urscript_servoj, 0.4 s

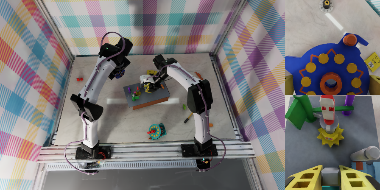R joints 27 122 106 -65 -40 -76, 349 -10 132, -18 63 -76, 96 28 1, 18. L joints -30 115 135 -92 -22 -72, 394 155 278, 44 19 -88, 68 -71 18, 83. Camera -162 21 959, 49 -1 -87, -2 -100 -1
servoj([0.4702, 2.1224, 1.8462, -1.1277, -0.6930, -1.3265]) # right
rq_move(209) # right
servoj([-0.5162, 2.0061, 2.3628, -1.5998, -0.3869, -1.2527]) # left
rq_move(43) # left

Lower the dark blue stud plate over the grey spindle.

servoj([0.4361, 2.1267, 1.8778, -1.1729, -0.6989, -1.3627]) # right
rq_move(255) # right
rq_move(148) # left
